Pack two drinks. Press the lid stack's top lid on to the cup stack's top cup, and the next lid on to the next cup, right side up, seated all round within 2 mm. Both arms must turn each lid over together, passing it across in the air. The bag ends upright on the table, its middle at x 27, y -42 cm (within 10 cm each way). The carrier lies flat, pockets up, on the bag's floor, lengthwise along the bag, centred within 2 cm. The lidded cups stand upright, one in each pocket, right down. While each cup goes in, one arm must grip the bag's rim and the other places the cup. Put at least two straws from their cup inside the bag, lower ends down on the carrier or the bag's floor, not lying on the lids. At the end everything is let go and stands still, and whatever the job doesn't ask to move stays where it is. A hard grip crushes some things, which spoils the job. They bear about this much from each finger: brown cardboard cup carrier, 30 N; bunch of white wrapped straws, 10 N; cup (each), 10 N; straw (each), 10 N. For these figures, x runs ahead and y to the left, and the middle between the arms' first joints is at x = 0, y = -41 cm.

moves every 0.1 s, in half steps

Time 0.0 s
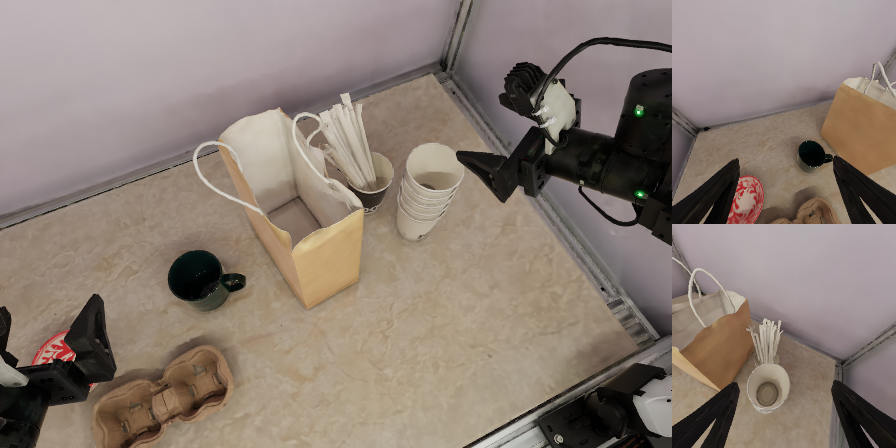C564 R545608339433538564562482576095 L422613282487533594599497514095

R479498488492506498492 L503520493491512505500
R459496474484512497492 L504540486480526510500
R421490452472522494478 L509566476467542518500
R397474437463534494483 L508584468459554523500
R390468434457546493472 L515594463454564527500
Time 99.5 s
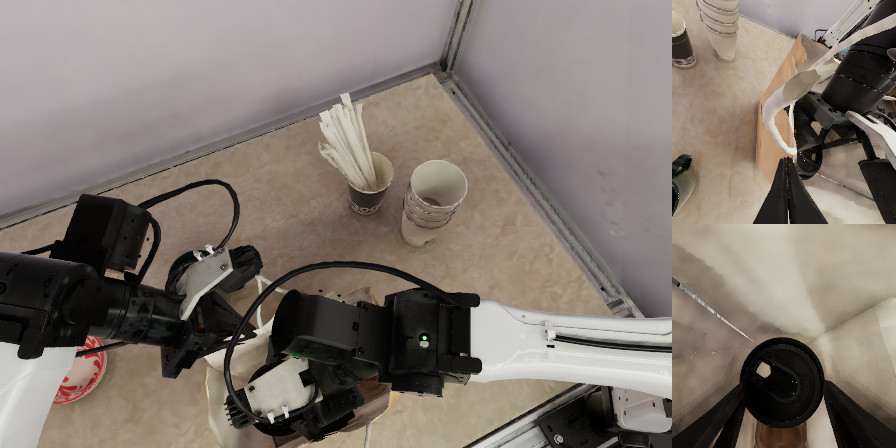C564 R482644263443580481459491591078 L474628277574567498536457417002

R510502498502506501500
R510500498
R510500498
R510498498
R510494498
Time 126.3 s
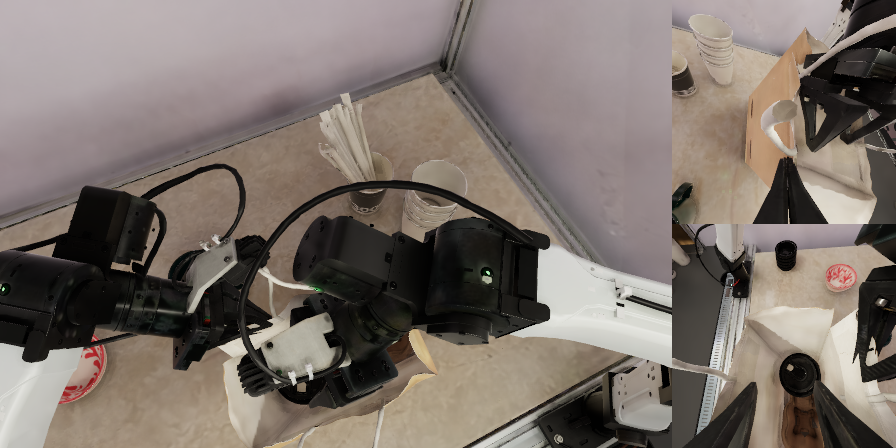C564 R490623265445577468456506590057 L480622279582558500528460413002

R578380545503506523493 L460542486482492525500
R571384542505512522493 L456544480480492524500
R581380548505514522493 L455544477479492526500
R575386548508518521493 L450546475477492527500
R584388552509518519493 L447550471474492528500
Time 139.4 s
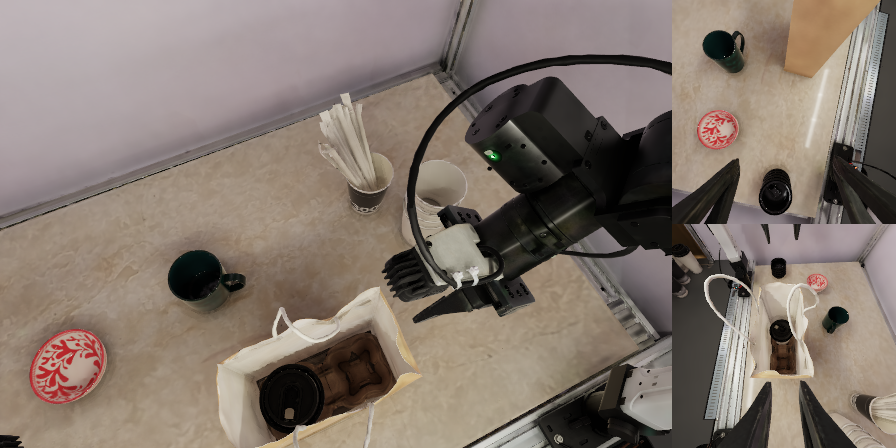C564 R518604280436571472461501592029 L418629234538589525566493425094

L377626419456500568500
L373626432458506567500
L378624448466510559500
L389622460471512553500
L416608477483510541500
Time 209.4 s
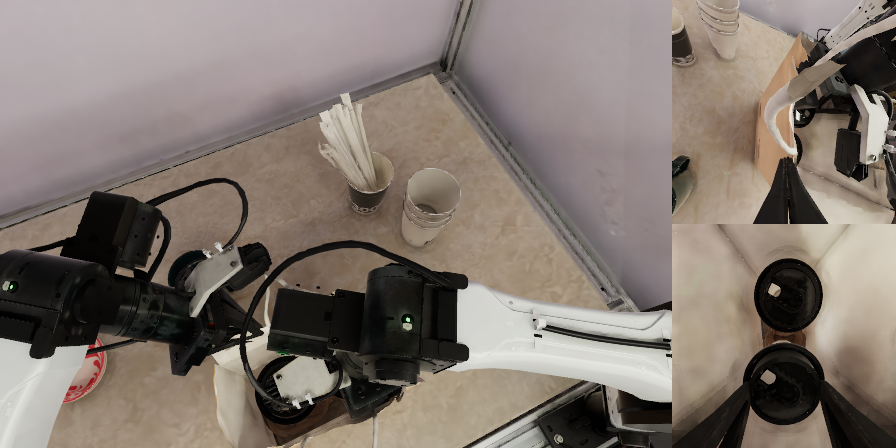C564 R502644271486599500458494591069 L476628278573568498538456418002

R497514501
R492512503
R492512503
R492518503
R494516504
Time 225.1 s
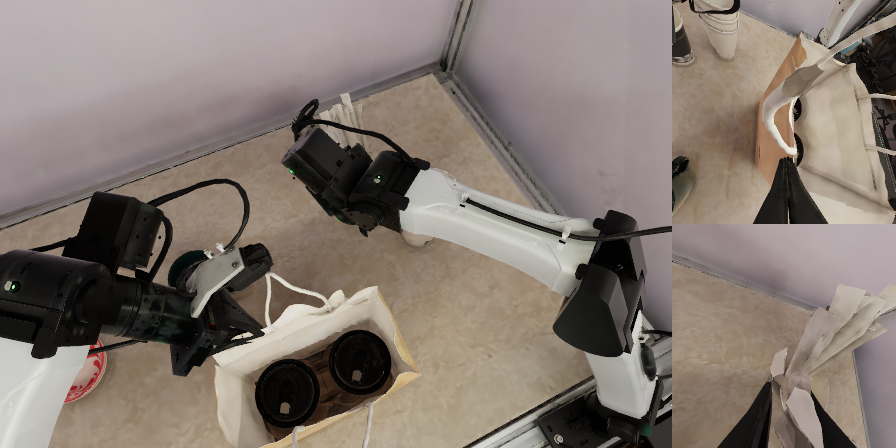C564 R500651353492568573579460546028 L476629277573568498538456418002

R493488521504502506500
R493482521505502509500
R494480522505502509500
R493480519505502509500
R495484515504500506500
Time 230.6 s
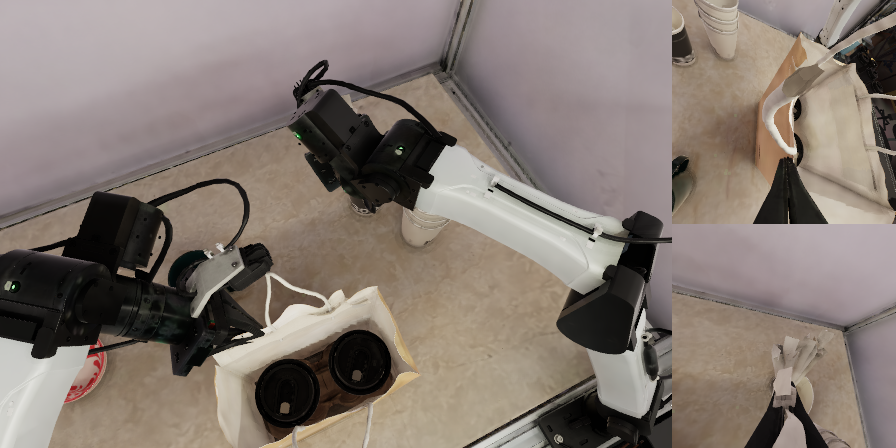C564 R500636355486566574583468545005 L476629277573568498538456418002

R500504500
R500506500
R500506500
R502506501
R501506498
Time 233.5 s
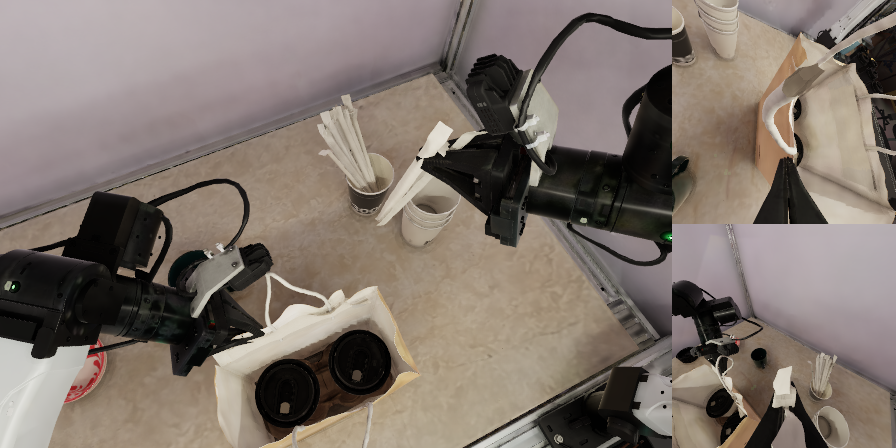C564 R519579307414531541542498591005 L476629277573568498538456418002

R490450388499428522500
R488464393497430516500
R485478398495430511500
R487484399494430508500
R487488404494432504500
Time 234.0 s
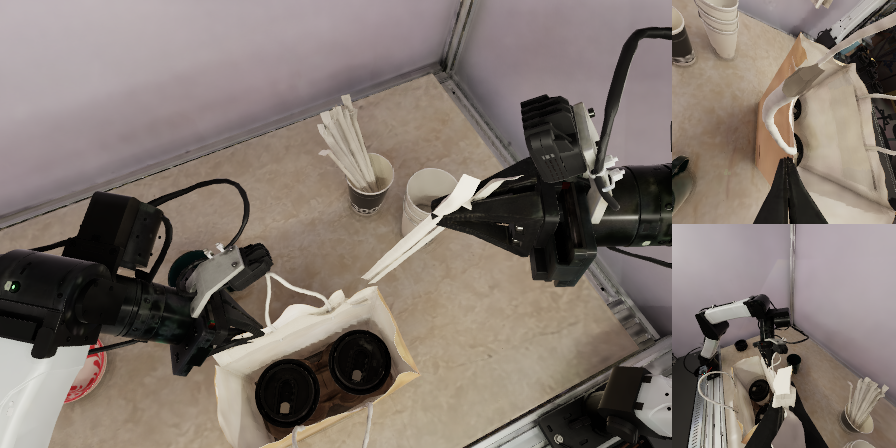C564 R518574289403523506506503600005 L476629277573568498538456418002

R488492406495432502500
R488494415494436499500
R485498423495440497500
R488502446495456497500
R491502463495470497500
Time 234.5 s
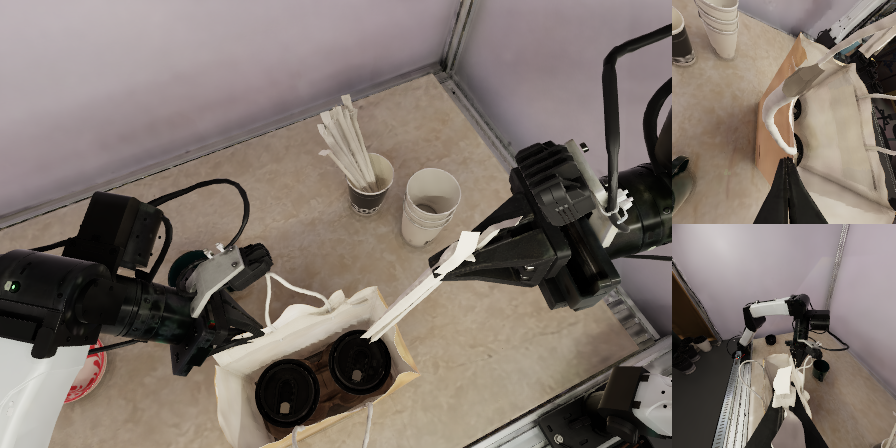C564 R517573279405523478479505598005 L476629277573568498538456418002

R494500475496480498500
R493496481498486499500
R493496486498488499500
R492496488498490499500
R492498490498492499500
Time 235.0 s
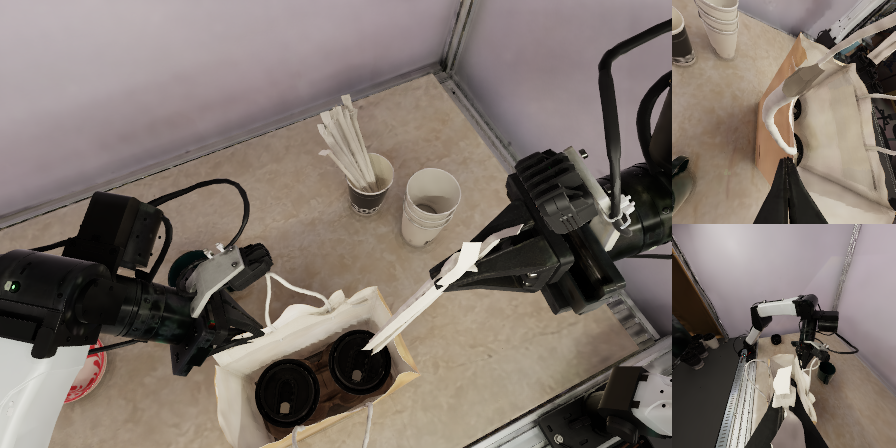C564 R517573276407523472472505596005 L476629277573568498538456418002

R494502493498494499500
R497500497
hold
hold
hold
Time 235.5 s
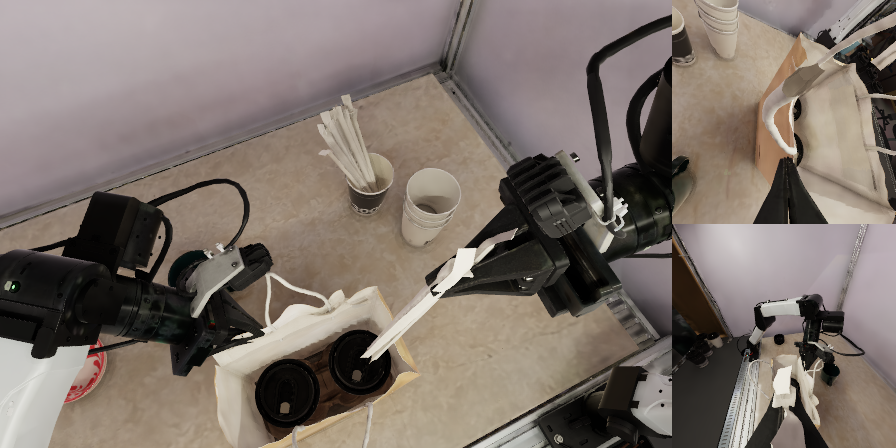C564 R516573275408523469470506595005 L476629277573568498538456418002

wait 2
R484518492501498494500
R466536482502496486500
R449556472505492480500
R438570472505492474500
R448564483506496477500
R449562486508498477500
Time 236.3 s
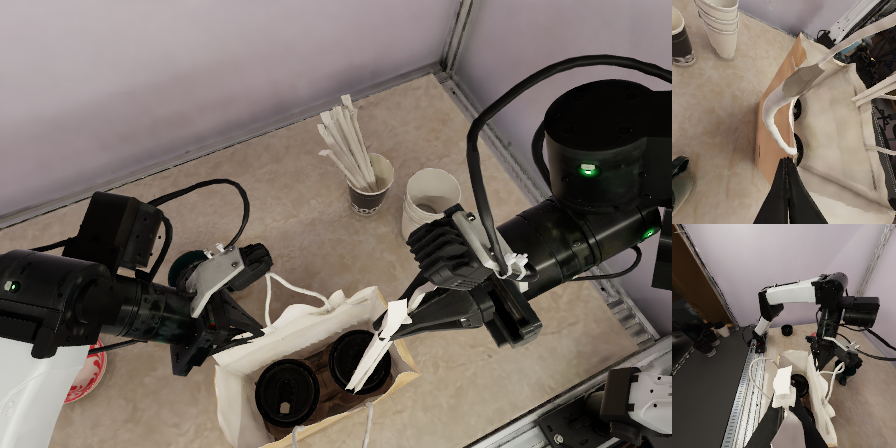C564 R506583269414534461462510592005 L476629277573568498538456418002

R451562482510498478500
R459552483511498481500
R458564485510498478500
R462574491511500476500
R474560495508502482500
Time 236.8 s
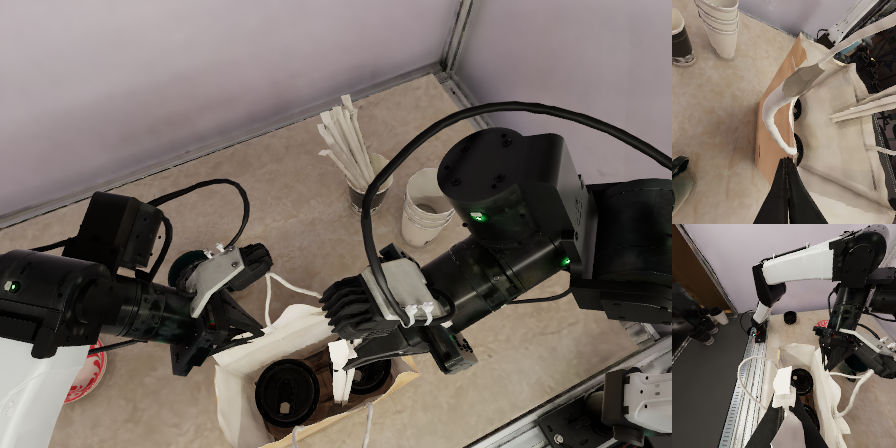C564 R498594264421546459459511591005 L476629277573568498538456418002

R475568493509502480500
R476574495509502480500
R474588495511502476500
R472604494510500474500
R476610495508502473500
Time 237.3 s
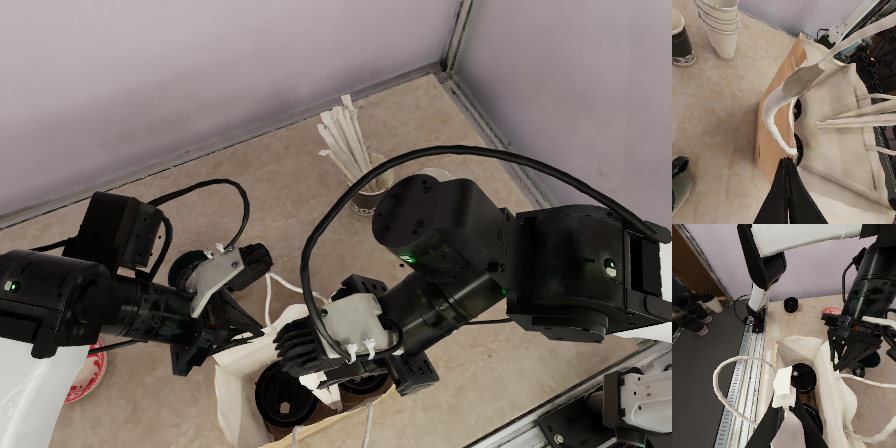C564 R493605262428556460459512590005 L476629277573568498538456418002

R479612497508502473500
R483608499508502477500
R483602499508502482500
R483598499508502484500
R480592500509502486500
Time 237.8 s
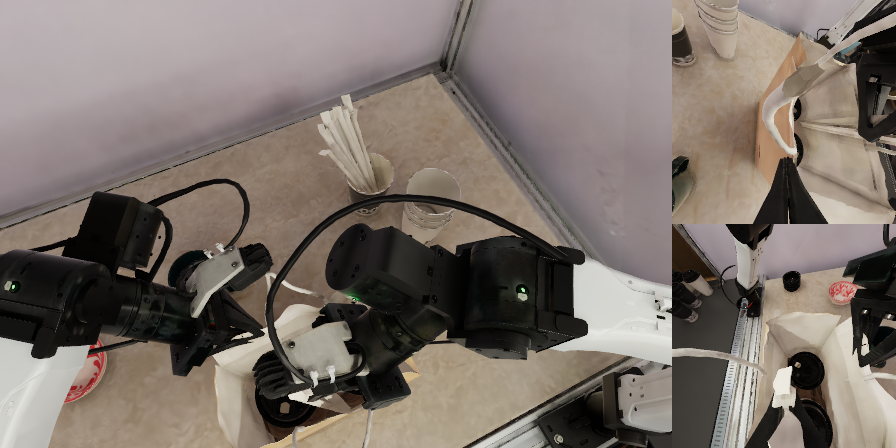C564 R491622260436566461460515590005 L476629277573568498538456418002

R480586500507502490500
R485582500507502490500
R490562502507502494500
R490552502506502496500
R492552503506502496500
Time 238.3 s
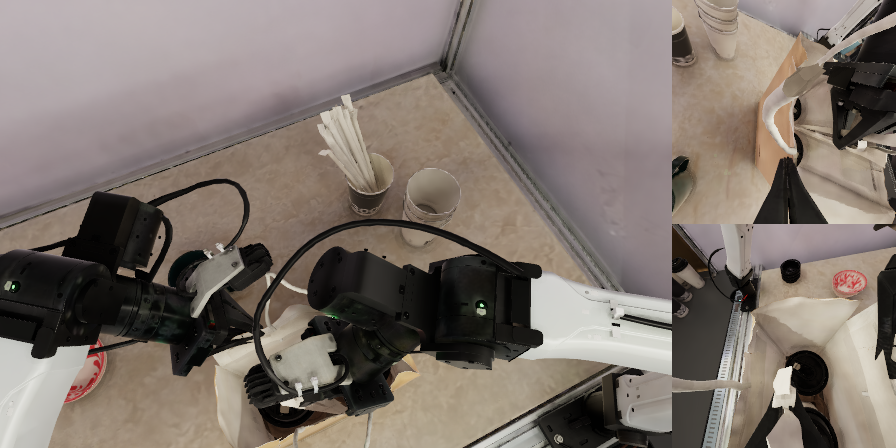C564 R488630259438568462460514591005 L476629277573568498538456418002

R496562500506502492500
R499560502504502491500
R497548503505500494500
R498540504
R497540501
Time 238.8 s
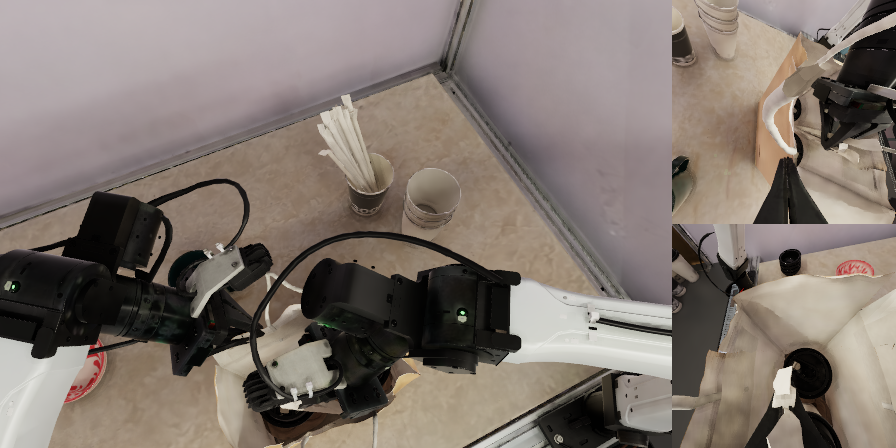C564 R488636259440570462460515591005 L476629277573568498538456418002

R499544502504502495500
R500544500504502495500
R500538500
R500532500
R501526503
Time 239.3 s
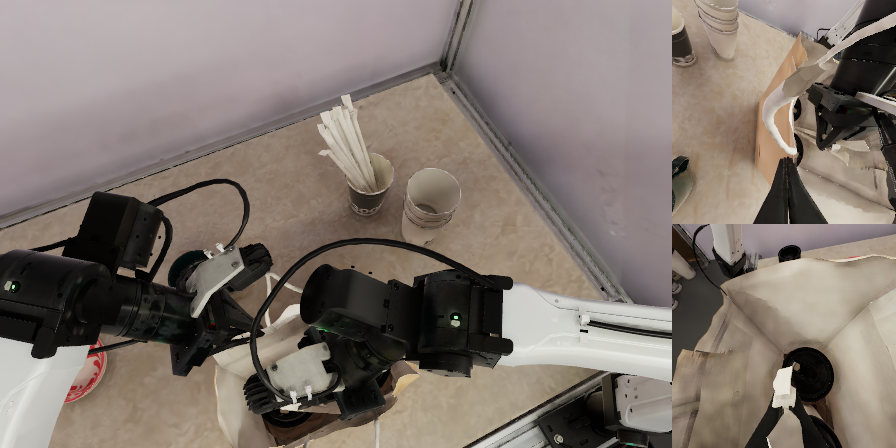C564 R487638259440571463460514591005 L476629277573568498538456418002

R502526501
R502526501
R502524501
R502514501
R502506501
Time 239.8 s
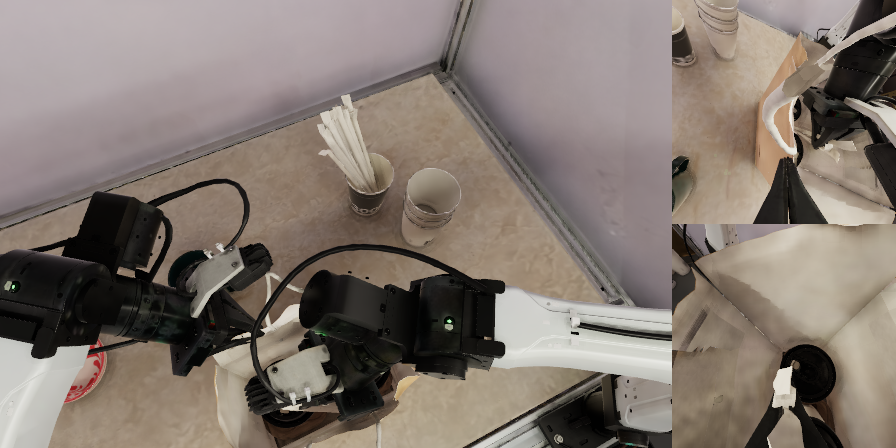C564 R487642259441572464461514591005 L476629277573568498538456418002

hold
hold
R501496498
R501496498
R501496498
R500496500
R500496500
R500496500
R500496500
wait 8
R500496500498500499525
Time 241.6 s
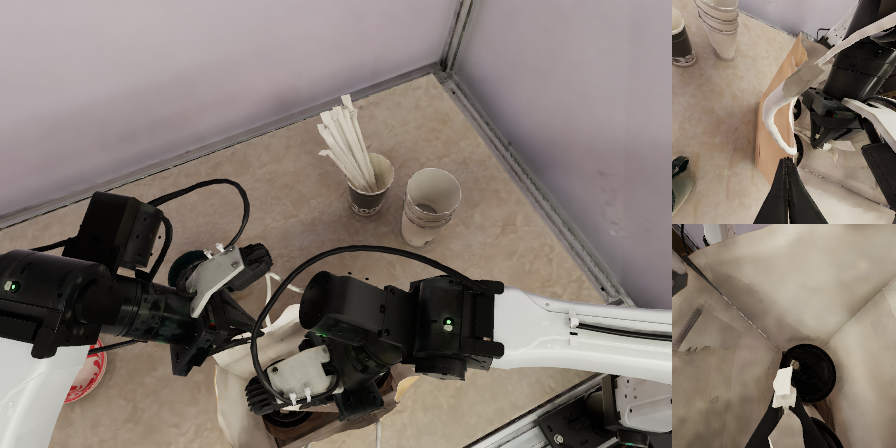C564 R487642259441573464461513591008 L476629277573568498538456418002

R501496498498500499525
R500496500500500500518
R500496500
R498496499
R498496499
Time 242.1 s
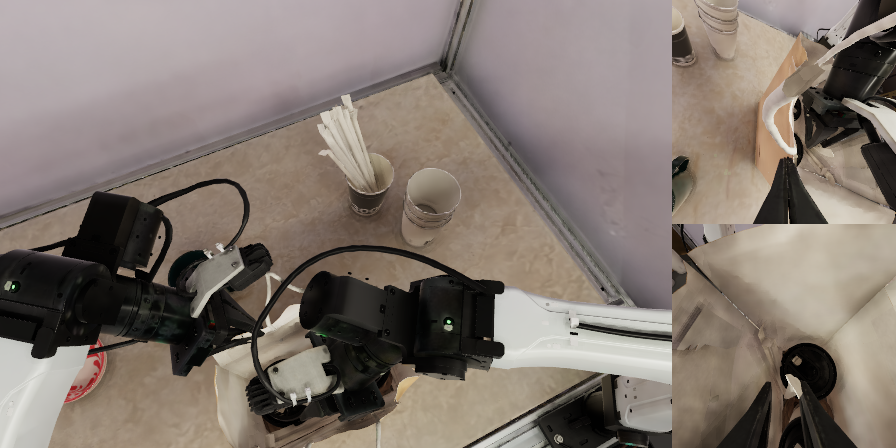C564 R488642259442573464461514591029 L476629277573568498538456418002

R499472506
R499452511504500500500
R504422520508498502500
R512412527511500501500
R534416540512500497500
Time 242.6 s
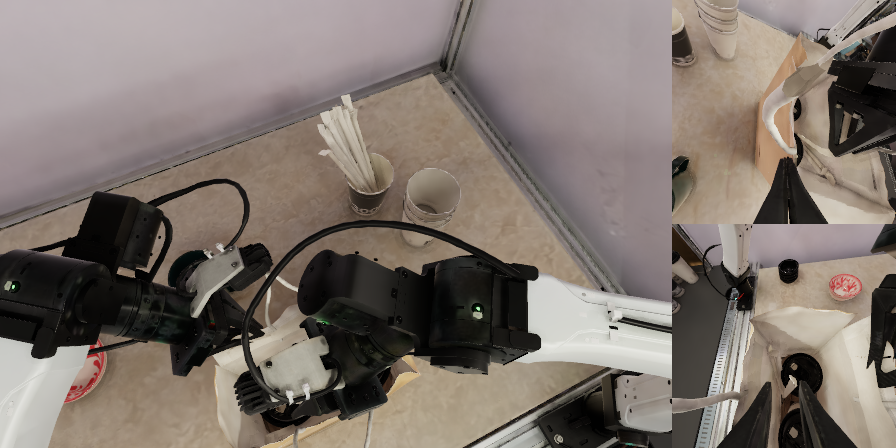C564 R487626260438570465459509591029 L476629277573568498538456418002

R550420549513502495500
R574432563513504495500
R593436567512504497500
R599452559511502496500
R594452545508500502500
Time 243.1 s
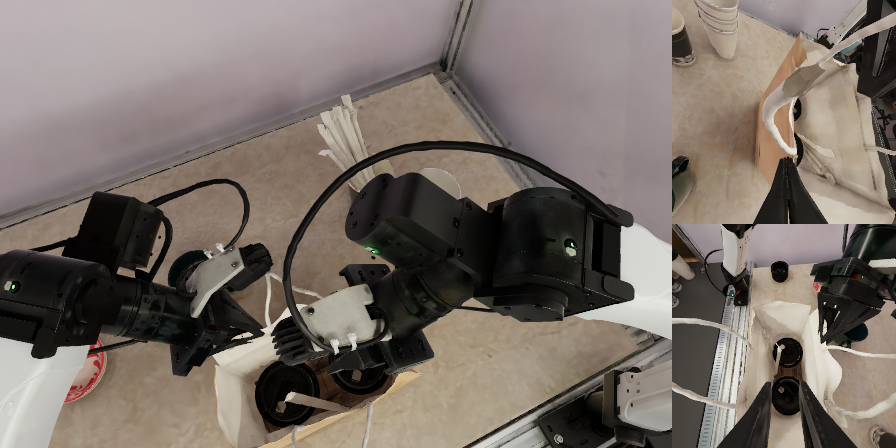C564 R498613271437573472462503592029 L476629277573568498538456418002

R578454532506496505500
R563466520503496503500
R546478515
R538484513
R534486511501496503500
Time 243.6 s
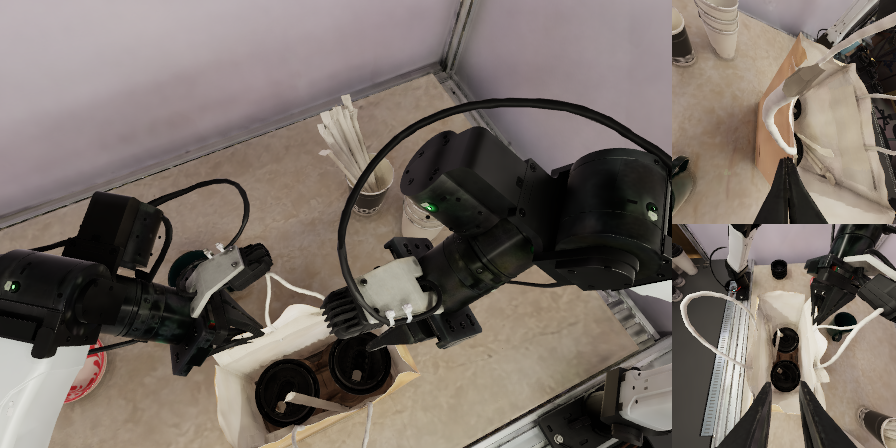C564 R507609275437573472461502592029 L476629277573568498538456418002

R533484511
R531480510501498507500
R529482509501498507500
R529484509
R527488508
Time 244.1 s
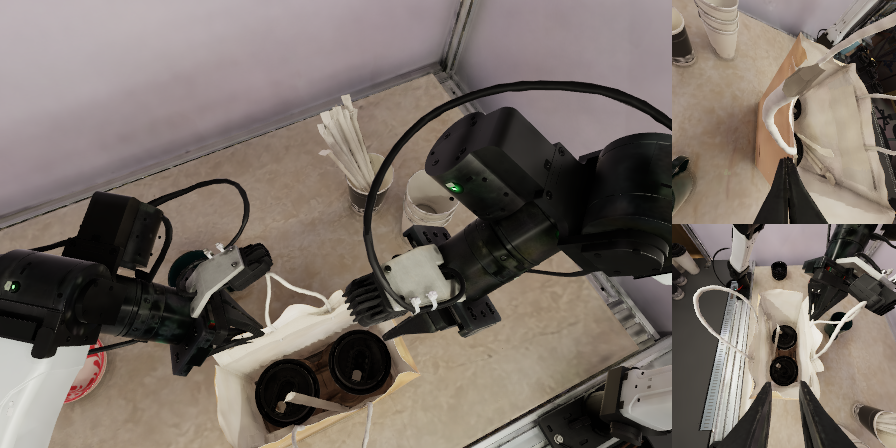C564 R510606277436572472460500592029 L476629277573568498538456418002

R522494506
R516498503
R513498501
R512496503
R512496503
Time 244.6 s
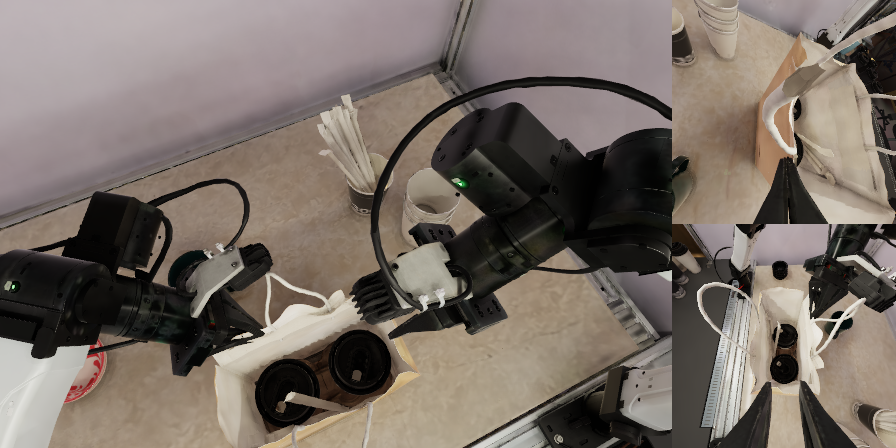C564 R511606277436572472460500591029 L476629277573568498538456418002

R512496503
R510498502
R507500499
R503506499
R500510500
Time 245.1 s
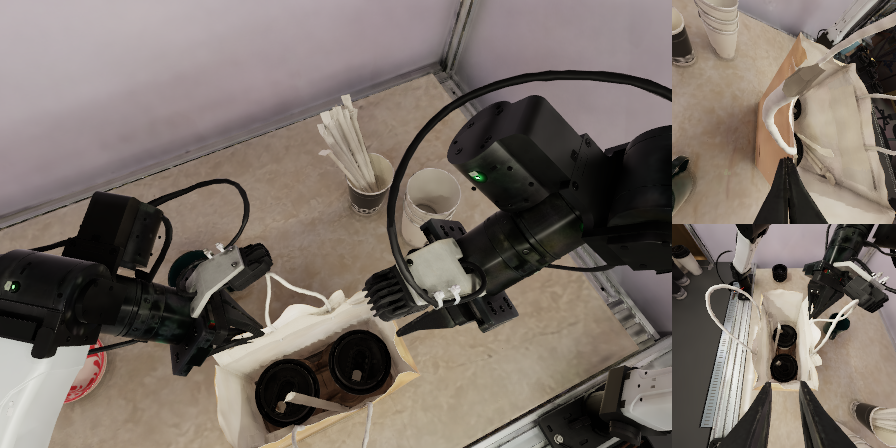C564 R513604277435570472460499591029 L476629277573568498538456418002

R497512501
R497508503
R497506503
R497502503
R497502503
R497502503
R497502503
R497502503
R497502503
R497502501
hold
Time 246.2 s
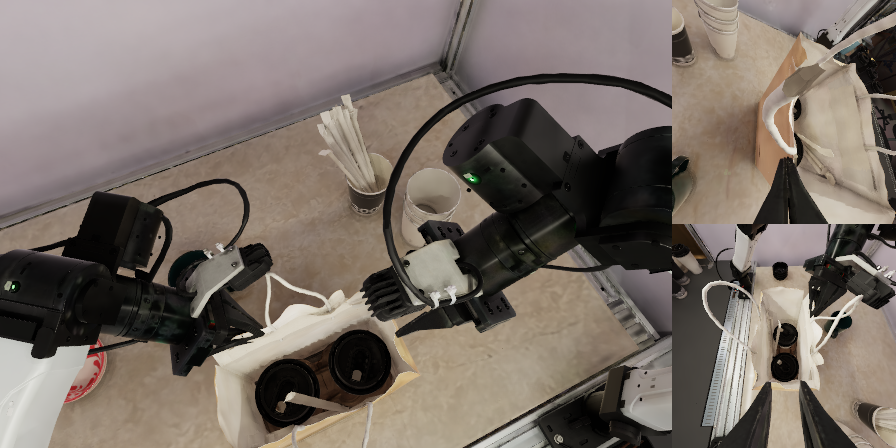C564 R513605277436571472460500591029 L476629277573568498538456418002

hold
hold
hold
L500500500503500499537
L500500500503500499537
L500500500505500498528
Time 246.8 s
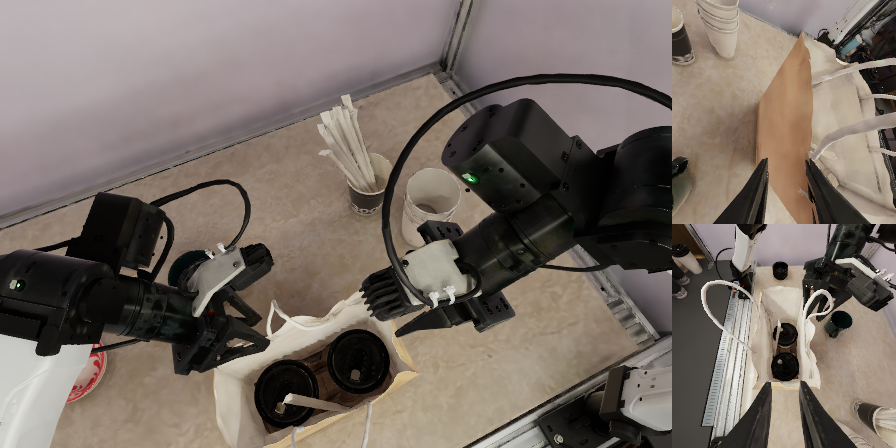C564 R513606277436571472460500591029 L476630278573568497538456418037

L499494497508500497500
L492470494516500494500
L484448492521500492500
L476420491525500489500
L468398488527500488500
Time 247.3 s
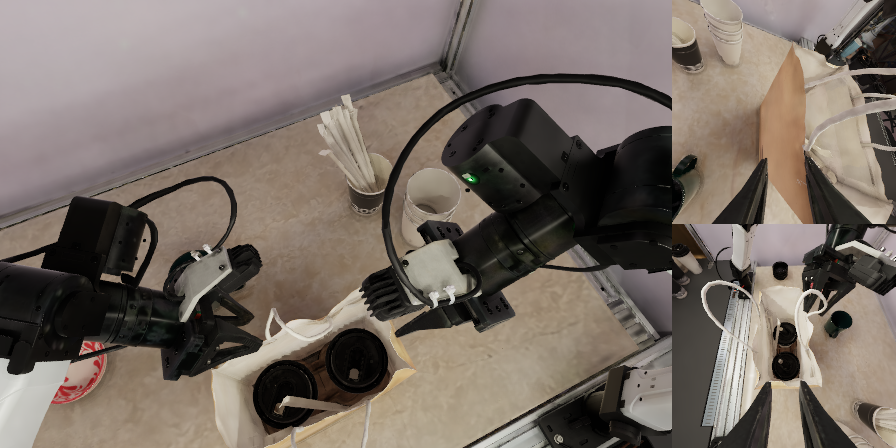C564 R513606277436571472460500591029 L474625278575566503538461416038

L458400485529500494500
L447412480529498498500
L445440477528498502500
L447462480526498505500
L456478486524500505500
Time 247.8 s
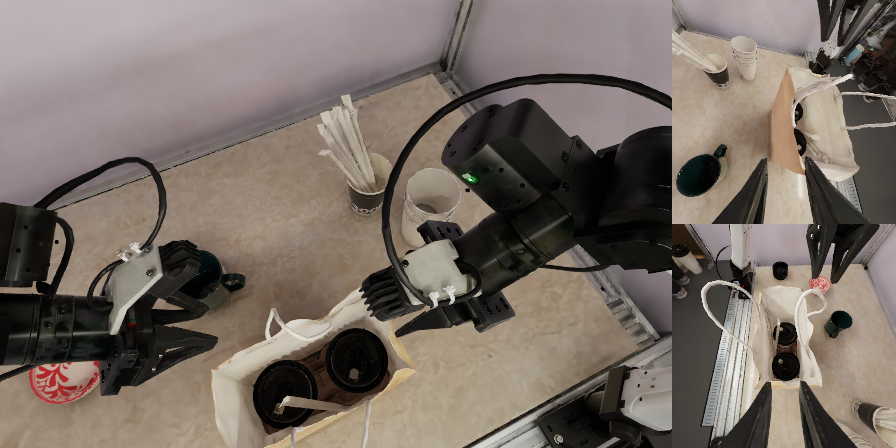C564 R513606277436571472460500591029 L464612276575564516541474413038

L470488499522500506500
L473496505519500507500
L477496507515500507500
L476496504514500509500
L474492504514500509500
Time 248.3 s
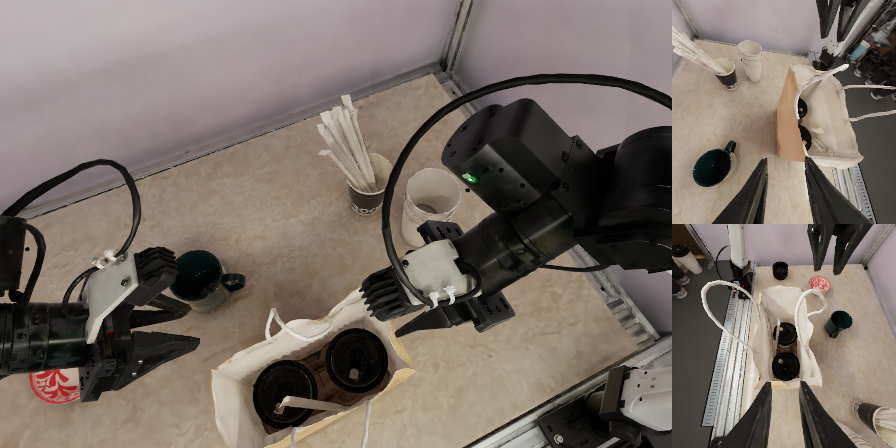C564 R513606277436571472460500591029 L460612276575563520541479411038

L473492501513500510500
L476490500511498509500
L481490498509500509500
L486488496508500506500
L490488493508500506500
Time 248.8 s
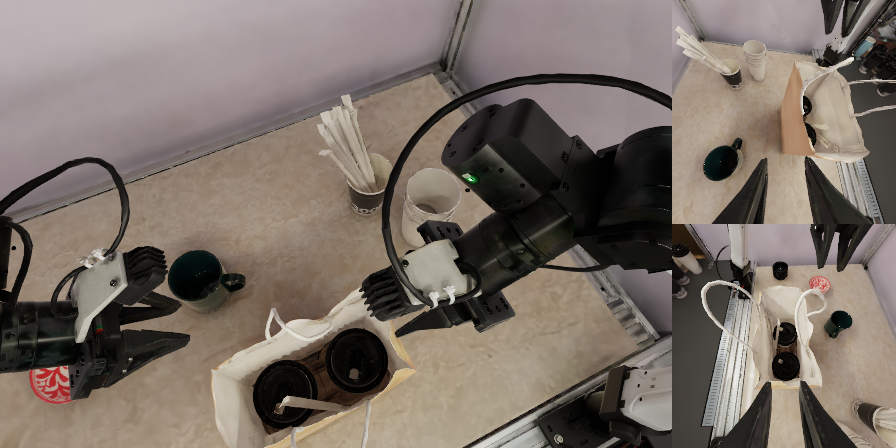C564 R513606277436571472460500591029 L458612277573564522542483411038

L492490494506500505500
L492490494506500505500
L492492494506500507500
L494494495505500504500
L495496496
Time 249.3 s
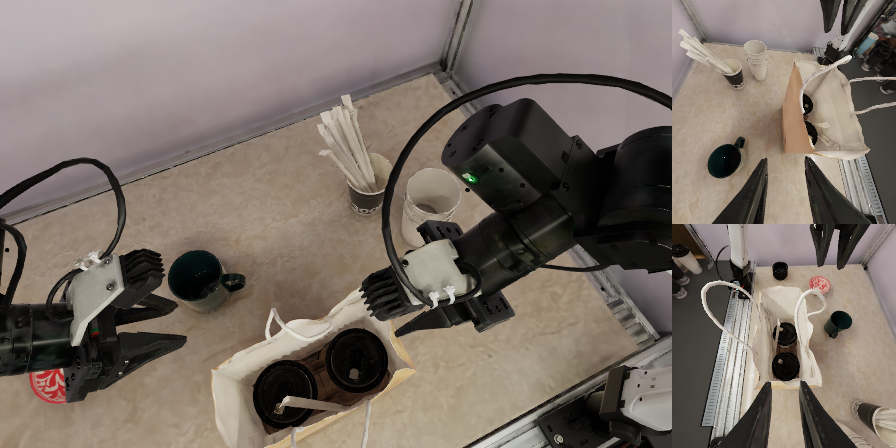C564 R513606277436571472460500591029 L457611276572565523542485411038

L496496498
hold
hold
L502504501
hold
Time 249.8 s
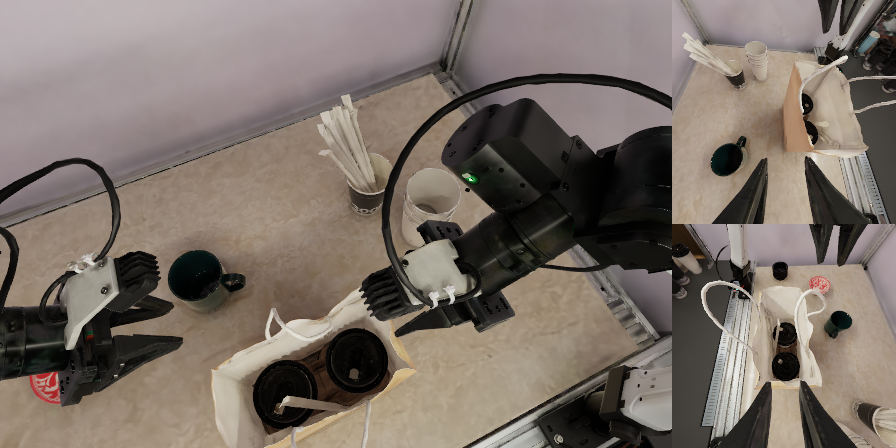C564 R513606277436571472460500591029 L456610276572565524542487410038

hold
hold
hold
hold
hold
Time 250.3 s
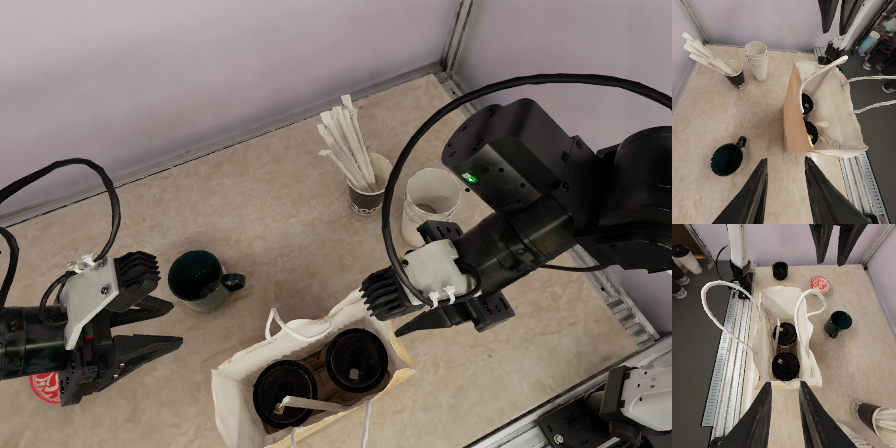C564 R513606277436571472460500591029 L456610276572565524542487410038

hold
hold
hold
hold
hold
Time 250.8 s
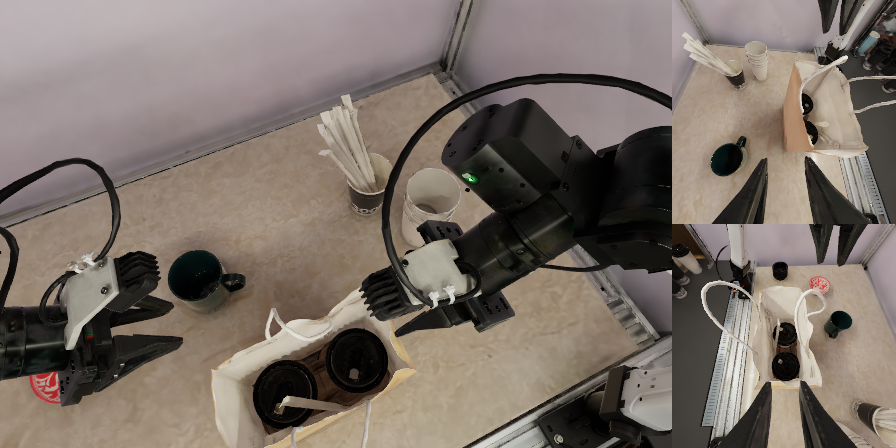C564 R513606277436571472460500591029 L456610276572565524542487410038

hold
hold
hold
hold
hold
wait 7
done
